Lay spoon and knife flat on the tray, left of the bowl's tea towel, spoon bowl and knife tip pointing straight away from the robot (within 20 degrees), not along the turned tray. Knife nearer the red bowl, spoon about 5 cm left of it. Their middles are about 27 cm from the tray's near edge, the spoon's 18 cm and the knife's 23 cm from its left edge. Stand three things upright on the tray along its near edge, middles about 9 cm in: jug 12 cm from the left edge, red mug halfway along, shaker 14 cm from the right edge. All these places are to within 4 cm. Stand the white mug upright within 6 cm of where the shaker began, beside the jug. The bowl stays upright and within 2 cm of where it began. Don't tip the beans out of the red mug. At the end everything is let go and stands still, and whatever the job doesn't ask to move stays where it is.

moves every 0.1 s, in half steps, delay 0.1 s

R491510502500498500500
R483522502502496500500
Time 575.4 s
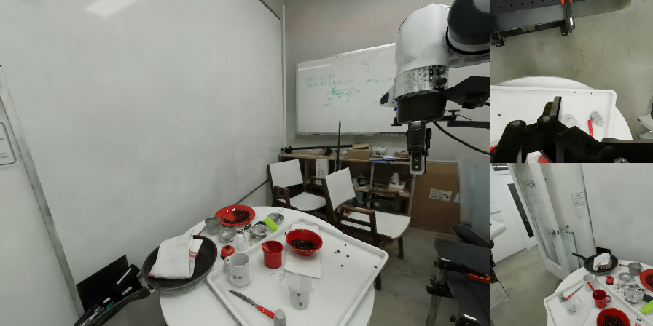C514 R590542350492597475431477432083e688451297

R464544506504492499500
R449564508504488499500
R445572507505486497500
R440578508505486497500
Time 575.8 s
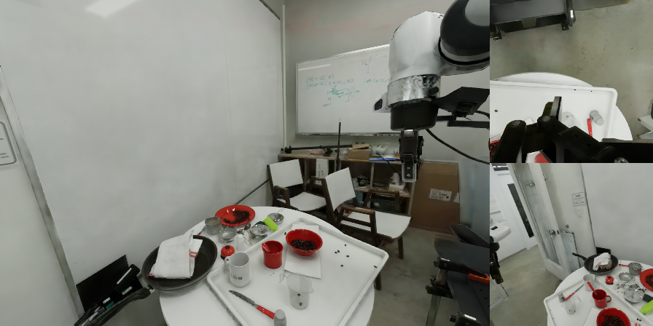C514 R584549350493597477433479429083e683448301

R438580512504484499500
R434580511504484499500
R444560509502488500500
R440558508502488500500
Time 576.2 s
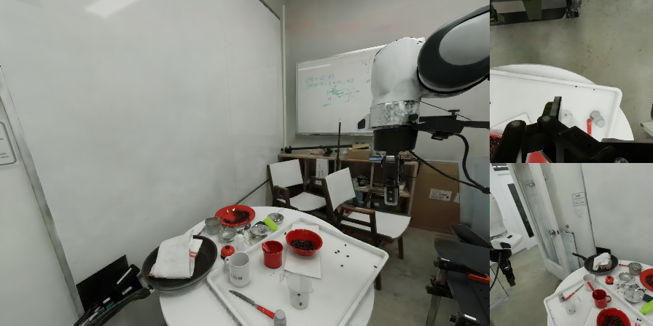C514 R577561351496598481438483424083e672445308

R434558511502486500500
R427566511502484500500
R436556509502488500500
R434560511500488500500
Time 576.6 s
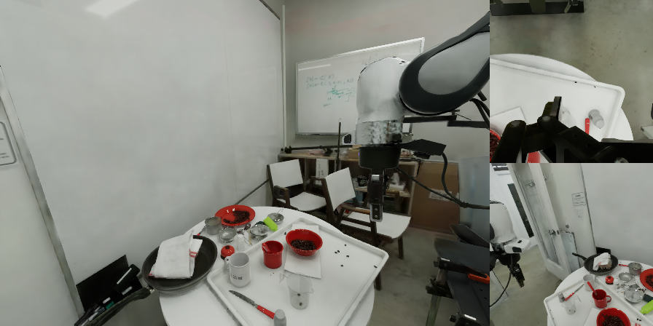C514 R570570352498599483442485420083e660443314

R431564512502486500500
R425570513502486500500
R436558509502488500500
R436562509502488500500
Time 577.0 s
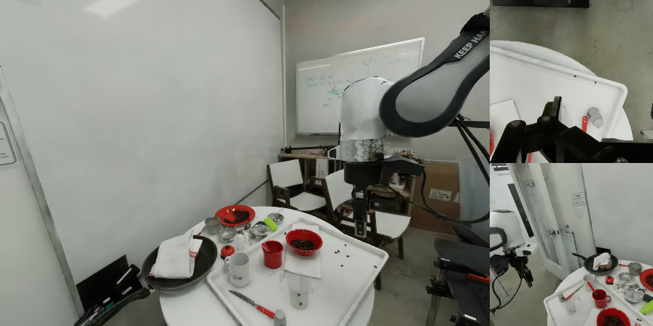C514 R563579353499599485447487417083e648444320

R431566512502486500500
R427572513504484501500
R437560514502486500500
R437566514504486501500
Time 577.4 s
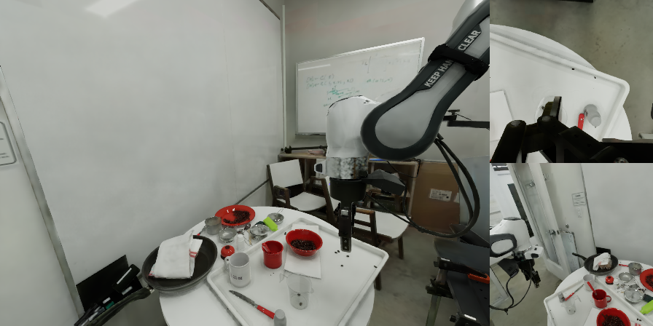C514 R555588354500599486451488414083e636447325

R434568517504486501500
R430574518506484501500
R439562514506486501500
R437566516506486499500
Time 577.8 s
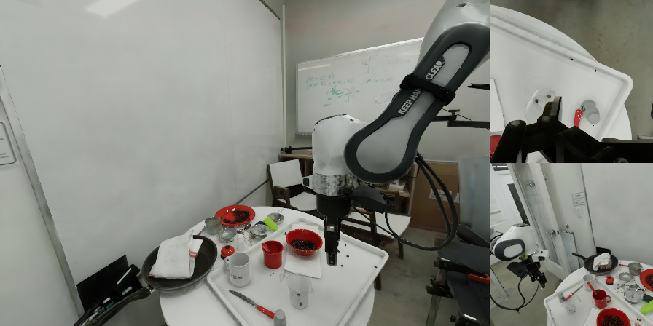C514 R547598355500599489456490411083e624452329

R435570515506484499500
R428574518506484501500
R439564516504486501500
R437568516506486501500
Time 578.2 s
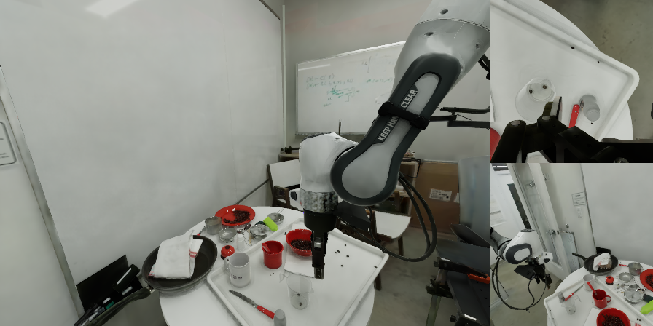C514 R540607356501600491461492408083e614458332

R434570517506484501500
R428576516506484501500
R439564516506486501500
R436568518506486501500
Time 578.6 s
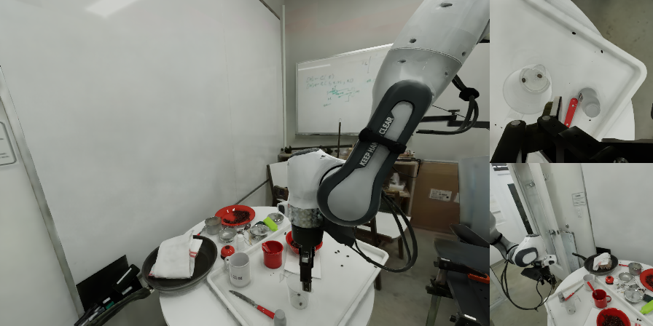C514 R532616357501600493466494406083e605466335

R436572520506486501500
R431576523508484502500
R440566521508486502500
R445564522508486502500
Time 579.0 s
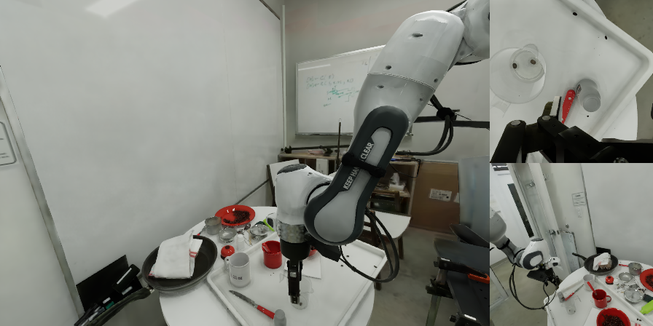C514 R525626358501600495471496404083e598474336

R450558519506488501500
R456552520506488501500
R460546519506488501500
R465538518506490501500
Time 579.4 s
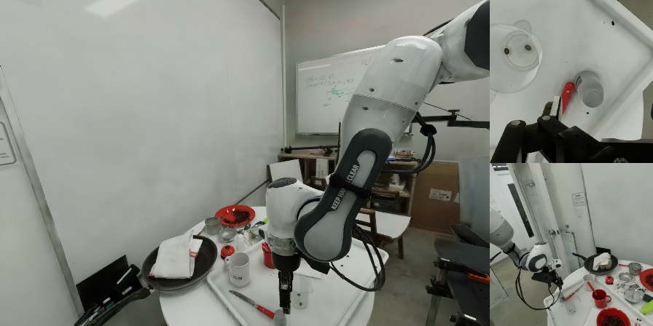C514 R519633358501600497475497403083e593482337

R474528516506492501500
R478524515506492501500
R482522514504492501500
R484522515504492501500
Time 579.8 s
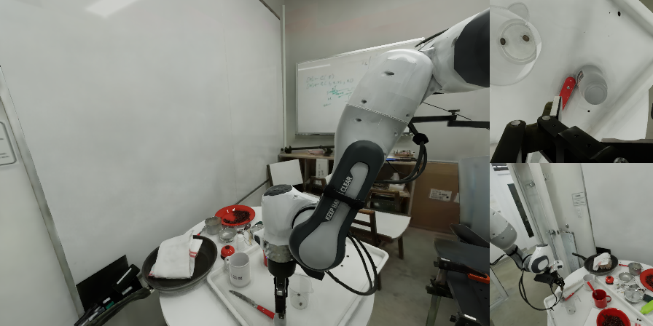C514 R517637359500600498477498403083e590486337

R484524515504492501500
R487520513504492501500
R489518514504494501500
R489516512504494501500
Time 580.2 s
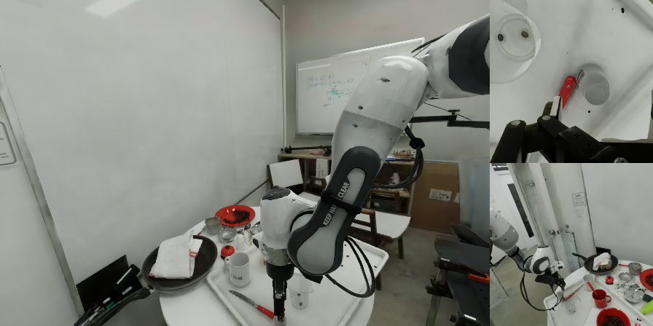C514 R516639359500600498478498402083e589488337

R491512512504494501500
R491508512504494501500
R491506512504494501500
R493504513504494501500
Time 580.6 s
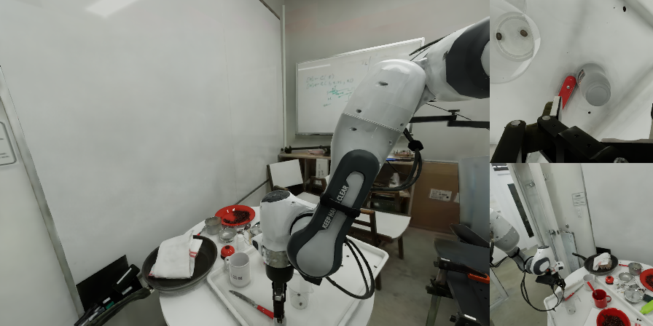C514 R516640359500600498478498402083e588489337

R493504513504494501500
R494504509
R497504505
R497504503
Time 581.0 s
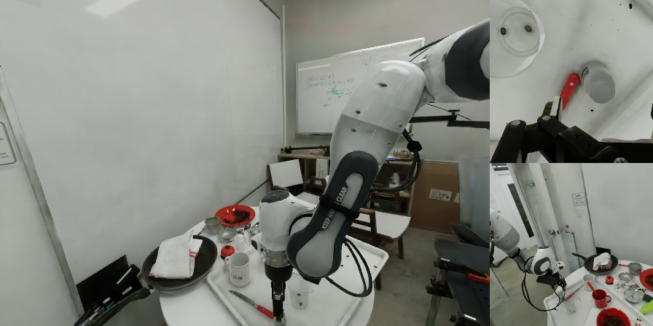C514 R515640360500600500481500402083e588489337

hold
hold
hold
hold
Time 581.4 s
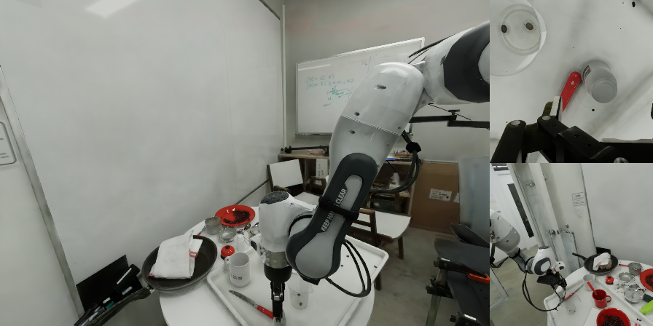C514 R515641361500600500481500402083e588490337

hold
R505506497
R508514494
R508534494
R506552493
R503558495
R500558498
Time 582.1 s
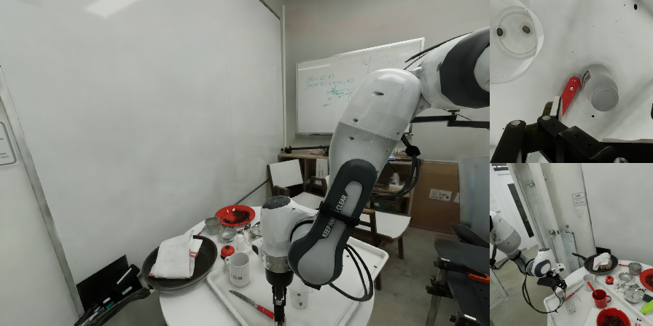C514 R516646360500600500481500402083e586493337

R496546499
R494536501
R494522501
R494514501
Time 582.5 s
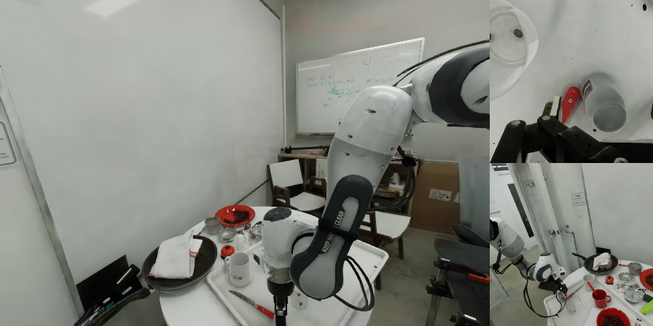C514 R516653360500600500481500402083e585498338

R496508501
R496504501
hold
hold
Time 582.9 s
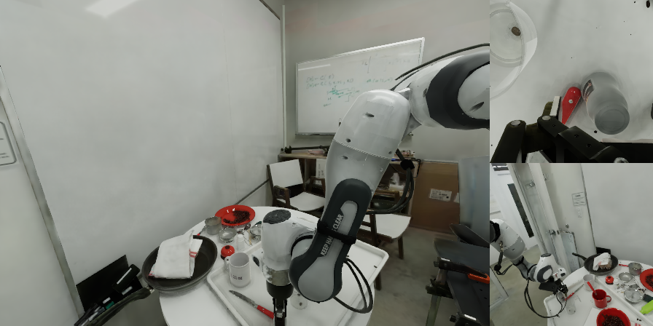C514 R516653360500600500481500402083e584499338

R498502500500502500460
R500502500500502500460
R500502498500502500460
R500500498500502500460
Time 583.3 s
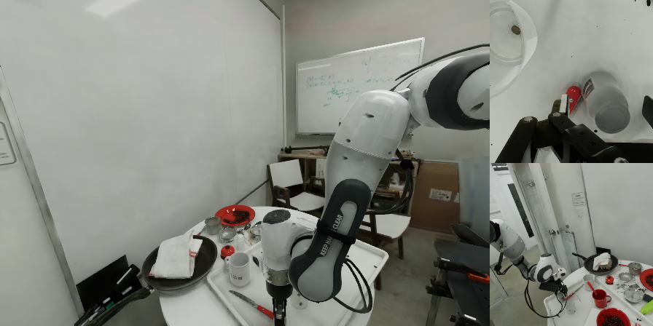C514 R516654360500600500481500402061e584499338

R500500500500502500460
R500500500500502500460
R500500500500502500460
R500500498500502500463
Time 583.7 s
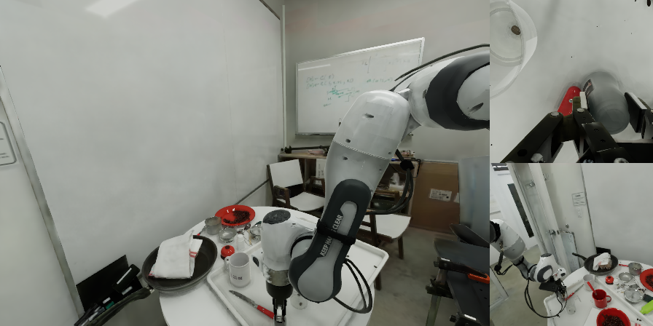C514 R516654360500600500481500402036e584499338

R500500498500502500464
R500500498500502500464
hold
hold
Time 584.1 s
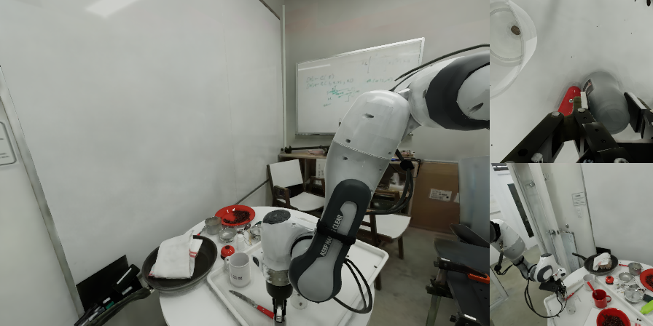C514 R516654360500600500481500402036e584499338

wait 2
R500494498
R500488500
R500472500
R502456500
R502444500
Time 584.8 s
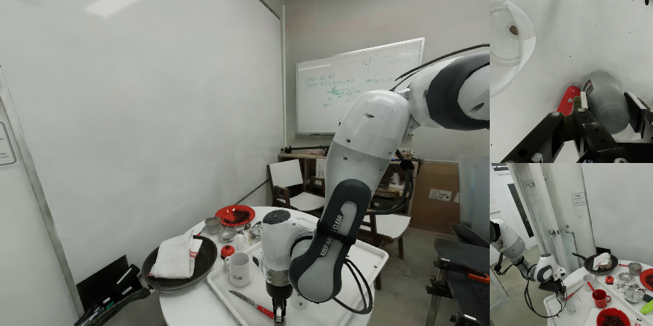C514 R515653360500600500481500402036e584499338

R506438499
R515446497
R522458495
R526468494497500493490
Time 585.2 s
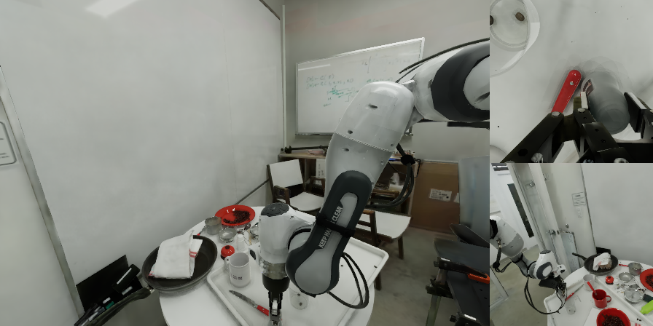C514 R512648361497600501481501402036e585496338

R527476492497500493490
R526478494497500493490
R526480494497500493490
R524480493497500493490
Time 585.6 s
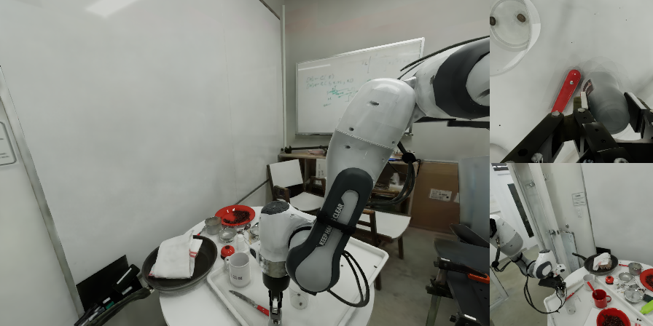C514 R513647360498600501481500402036e586495337

R520480494
R513484497
R508490500
R504498501
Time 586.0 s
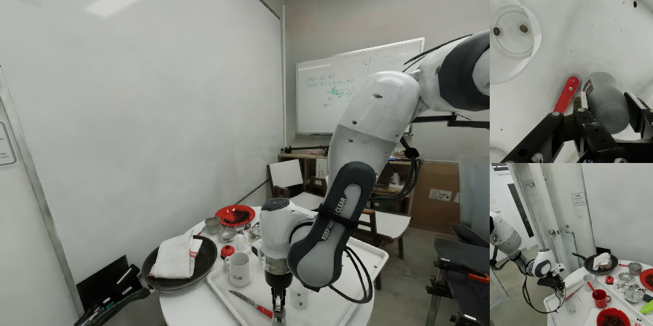C514 R516644360500600500480500402036e587492337

hold
R498506500
R496506501
R496504501
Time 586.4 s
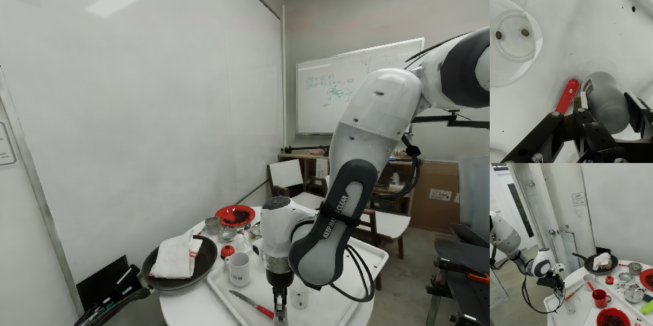C514 R517644360501600500480500402036e587492337

R496504501
R496504501
R496504501
R496504501
R496504501
R496504501
R496504501
R496504501
R496504501
R494504501
R494502501
R494502501
R496502501
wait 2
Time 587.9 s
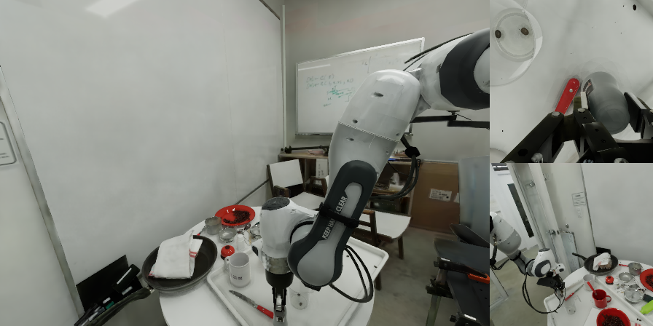C514 R516645360501600500480500402036e587492337

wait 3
R500488500
R500478500
R507450504
R515422508
R543396525500502500490
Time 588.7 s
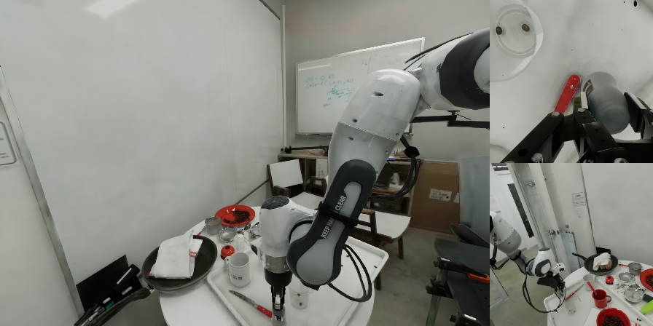C514 R514642361499600501480500402036e588490337

R578378535
R605394543497502495490
R619416545497502493490
R624436542497500493490
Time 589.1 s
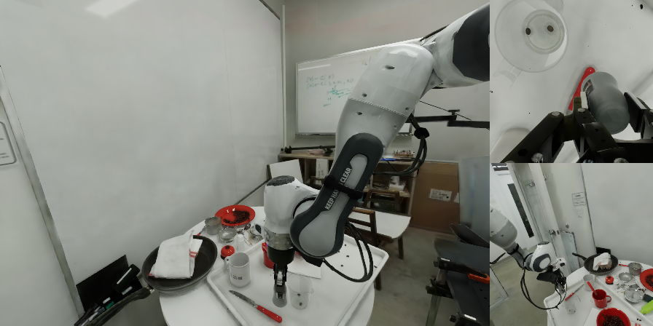C514 R521629369497600501478500402036e594481339

R598458521497500493490
R592470520
R591478526
R596482535
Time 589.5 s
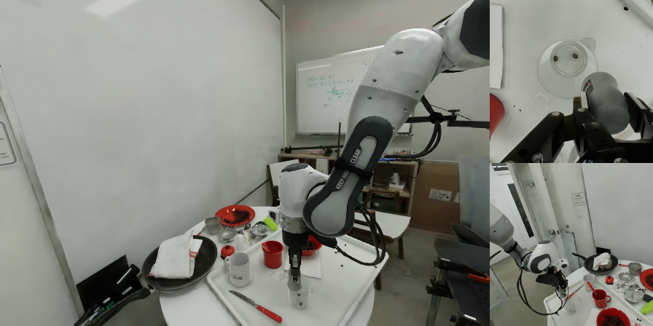C514 R532626375500600500477500403036e600475343

R579482529
R581484532
R583488532500500500490
R590492536
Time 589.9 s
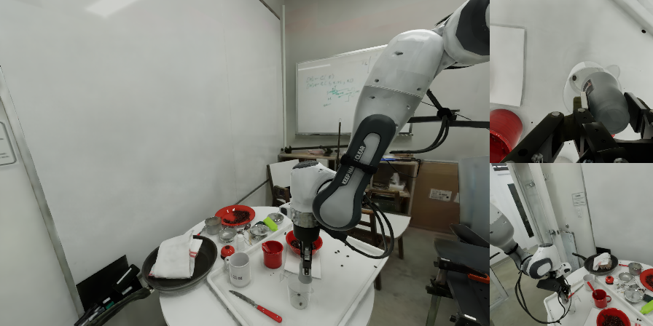C514 R542627382501600500477500403036e604473346

R574490526
R576492528
R577494531
R586498537500500502490
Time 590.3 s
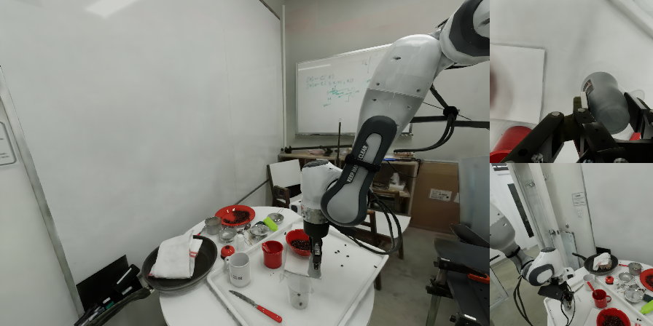C514 R552629388501600500476500403036e607472350

R572494527
R573498530
R573502530
R580506534500500500490
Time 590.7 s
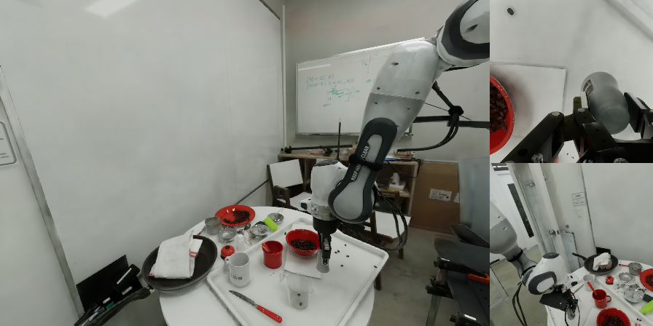C514 R562631395500600500475500403036e610472354

R565504522
R566508526
R569514531
R578520537501500502490
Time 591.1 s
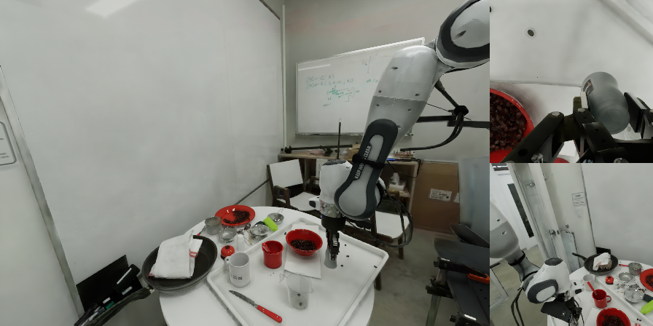C514 R571633401501600500474500403036e613473359

R565516528
R567518530
R567518530
R574520536
